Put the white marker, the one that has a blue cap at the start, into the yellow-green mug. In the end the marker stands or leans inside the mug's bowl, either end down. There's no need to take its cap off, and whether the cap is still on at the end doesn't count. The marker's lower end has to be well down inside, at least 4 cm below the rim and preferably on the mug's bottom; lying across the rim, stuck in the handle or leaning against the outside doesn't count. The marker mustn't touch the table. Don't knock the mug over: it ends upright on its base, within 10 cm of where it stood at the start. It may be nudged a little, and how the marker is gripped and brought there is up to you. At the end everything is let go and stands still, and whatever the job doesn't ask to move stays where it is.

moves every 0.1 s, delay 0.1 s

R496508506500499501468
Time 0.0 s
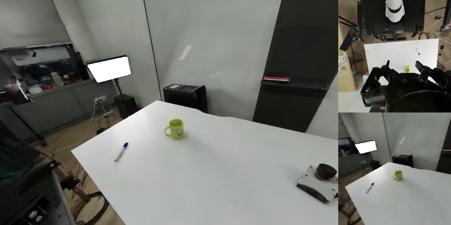C530 R470472317494599485427505568089e404401231

R491516512499498501468
R483531524498496502470
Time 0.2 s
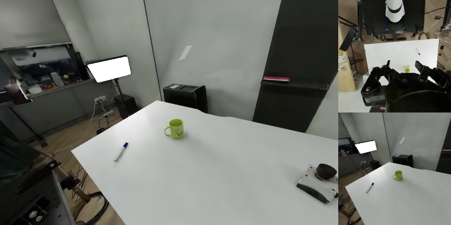C530 R470472318493599485427505568082e404401231

R476543535498494503481
R469555546498493504490
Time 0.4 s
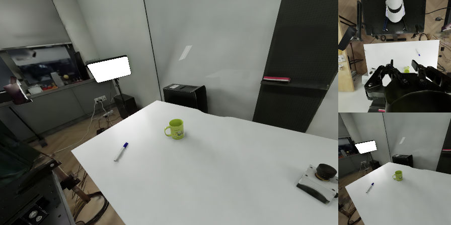C530 R468476320493598483425506566062e405400233

R465562551498493504500
R464566554498493504500
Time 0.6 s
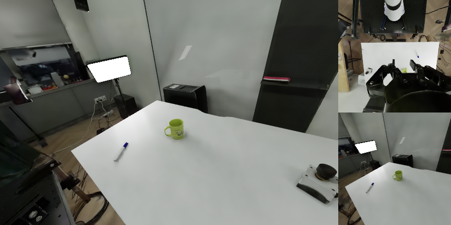C530 R464484326493598481422506562057e408400237

R464567555498493505500
R465567555497494505500
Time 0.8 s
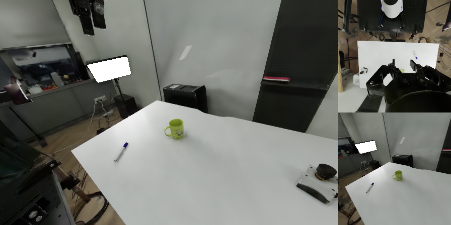C530 R459494333492597479419506558057e411399243

R466567555497494505500
R467567556497494505500
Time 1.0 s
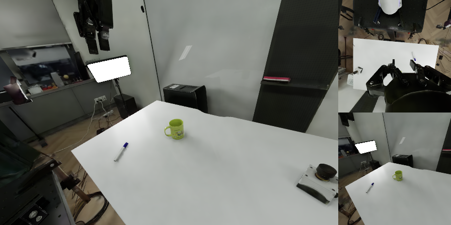C530 R453504340491597477416505554057e415400250

R468566558497494505500
R469567559497494504500
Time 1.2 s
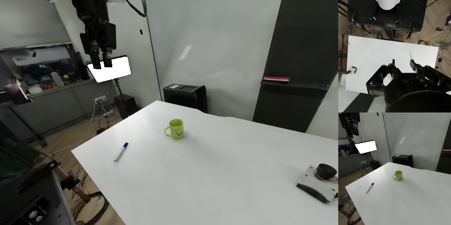C530 R448514346490596475414504551057e419401259

R471568559496494504500
R473570558496493503500
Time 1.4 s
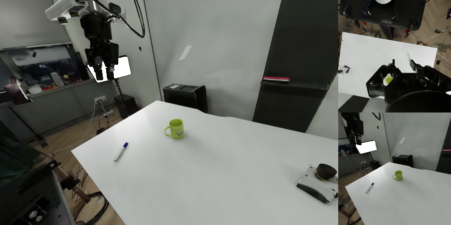C530 R442524353488596473412502547057e424404268

R475572558495492502500
R476574557495492502500
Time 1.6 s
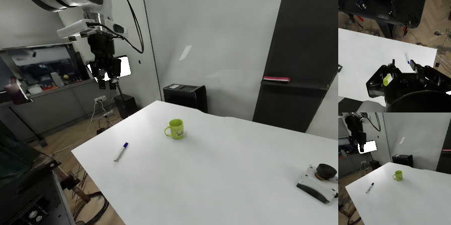C530 R438534359487595470410502543057e427409278

R476575557495492502500
R476577555495492502500
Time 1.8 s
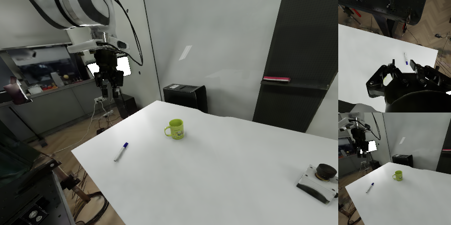C530 R433545366487594467408501539057e431416288

R477579554496492501500
R478581551495492501500
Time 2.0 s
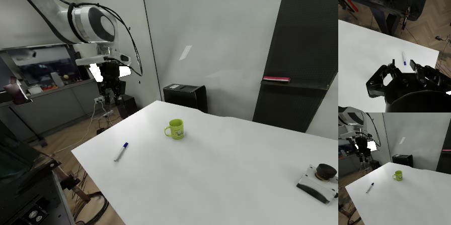C530 R429556372487592464406500534057e433424298

R479583548495491501500
R482586542494491501500
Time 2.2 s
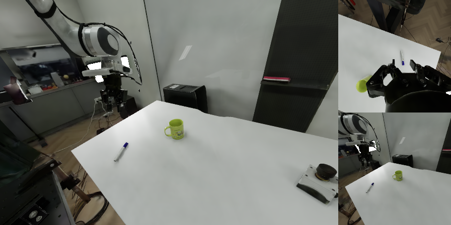C530 R425567377487592462405499530057e433434306

R485587536493490501500
R489584528494490500500
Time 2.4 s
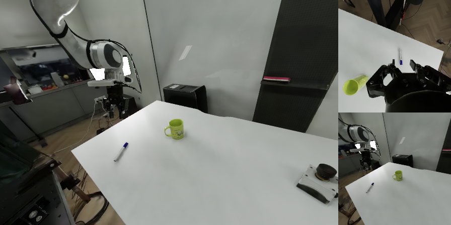C530 R421580382488590459404499526057e433446314

R492580522495491500500
R496567515497494499500
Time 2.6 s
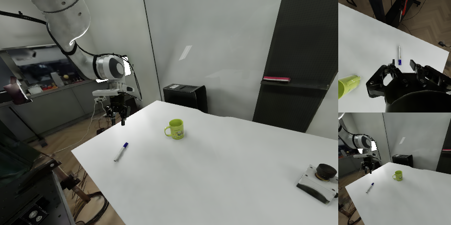C530 R418592384489589456403499522057e431459319

R500556511498496499500
R503539508499497498500
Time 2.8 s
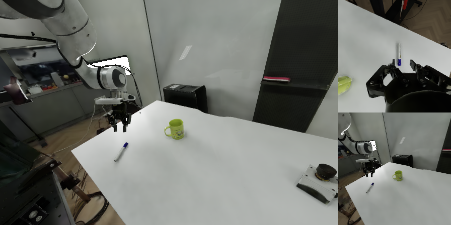C530 R416603385489588454402499520057e429469322

R505527507500497498500
R506513507500497498500
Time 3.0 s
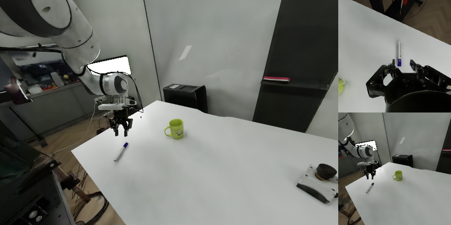C530 R416610385489588453402499520057e428475322

R506505507501497498500
R506500507501497498500
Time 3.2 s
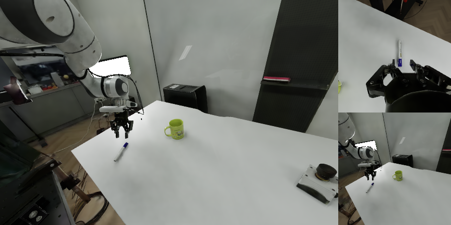C530 R416612385489588453402499520057e428478323

R506499507500497498500
R505499506500497498500
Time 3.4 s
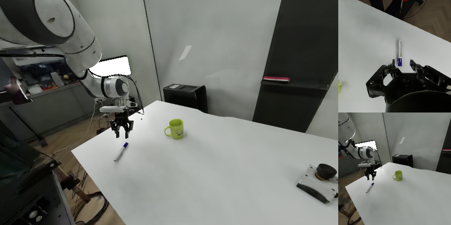C530 R416612385489588454402498520057e428478323

R505499505500497498500
R504500503
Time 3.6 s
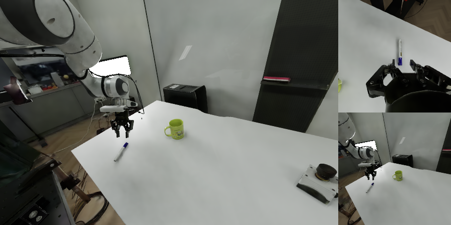C530 R416612386490588454402499519057e428478323

R503501501
R502501500
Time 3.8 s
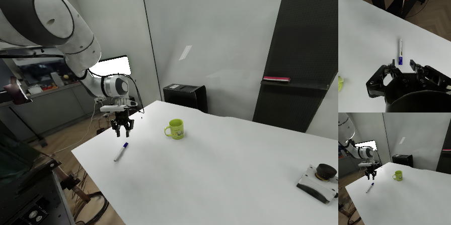C530 R417612387491588454402500518057e427479323

hold
hold
